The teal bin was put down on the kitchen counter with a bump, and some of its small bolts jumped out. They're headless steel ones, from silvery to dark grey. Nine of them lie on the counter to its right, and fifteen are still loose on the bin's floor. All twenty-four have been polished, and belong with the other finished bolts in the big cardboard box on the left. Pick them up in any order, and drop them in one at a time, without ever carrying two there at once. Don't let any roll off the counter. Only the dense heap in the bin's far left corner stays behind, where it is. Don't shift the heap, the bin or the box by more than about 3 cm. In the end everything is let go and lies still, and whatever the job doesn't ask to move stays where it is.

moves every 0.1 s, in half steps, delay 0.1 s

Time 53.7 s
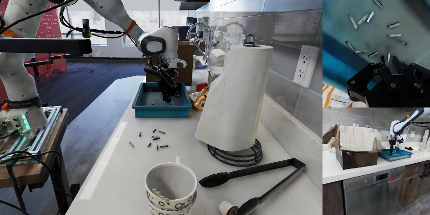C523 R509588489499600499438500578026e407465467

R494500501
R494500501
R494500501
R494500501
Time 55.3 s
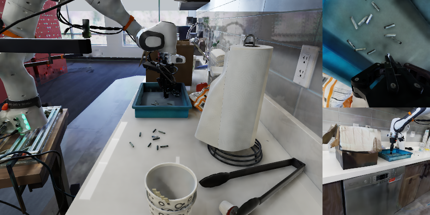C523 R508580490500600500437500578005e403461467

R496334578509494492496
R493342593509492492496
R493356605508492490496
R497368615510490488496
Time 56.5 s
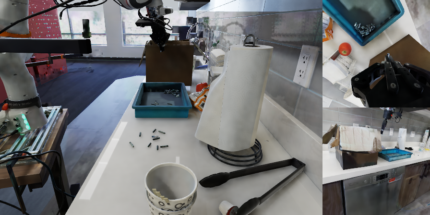C523 R503529539519597516424504565005e386449473

R511410626509496484496
R515424613508498486496
R521438600506498487496
R525454601504500489496
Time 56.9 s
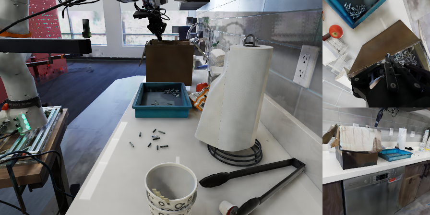C523 R500517557525594522422506562005e384450476

R529464598504500489496
R528472594504500491496
R530478582505502493496
R529482570505502493496
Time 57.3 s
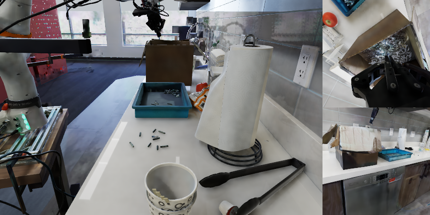C523 R499513570528593524420509559005e386451480

R531484557503504493496
R530484549503504493496
R529484545503504493496
R526484542503504495496
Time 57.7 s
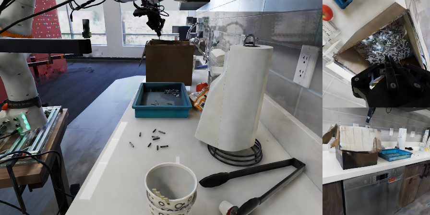C523 R499513576529592525420509559005e388453482

R525486538503504495496
R525486536503504495496
R525486536503504495496
R524486532503506495496
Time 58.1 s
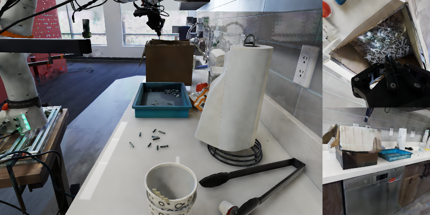C523 R499512580529592526419510558005e389455484

R526486528503506495496
R524486522501506496496
R526488518501506496496
R526488518501506496496
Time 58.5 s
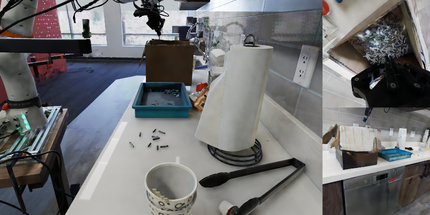C523 R499512581530592526419510558005e390455485

R523488516501506496496
R521488514
R518486511
R513486504
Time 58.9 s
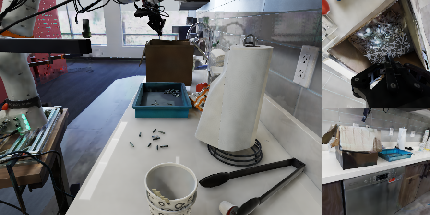C523 R501512583531591526420510560005e391457486

R508488499
R501492496
R497496494
R495500495
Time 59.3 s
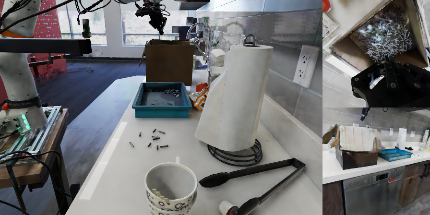C523 R503511584533591526421511560005e392458487

R493502495
R493502495
R495502497
R497500496
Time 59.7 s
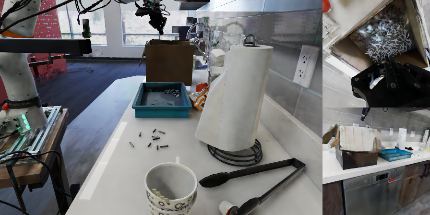C523 R503511584532591526421511560005e392458487

R497500496
R497498496
hold
hold
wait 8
